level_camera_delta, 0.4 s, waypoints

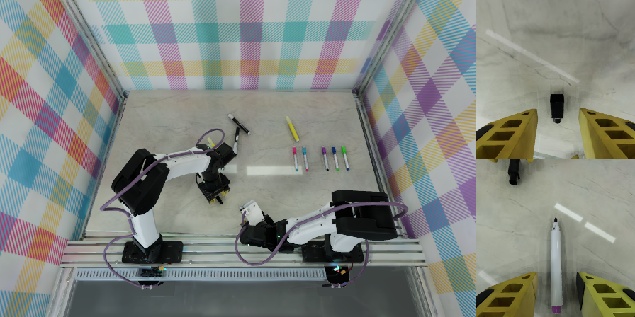R 31 935 281, -36 72 59, 83 -4 56, 33. L -90 926 369, 10 98 -17, 83 1 56, 36. Camera 952, -1 87 50, 100 1 0

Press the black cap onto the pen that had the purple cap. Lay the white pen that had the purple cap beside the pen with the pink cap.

R499503500500500503501 L500511499501500500501
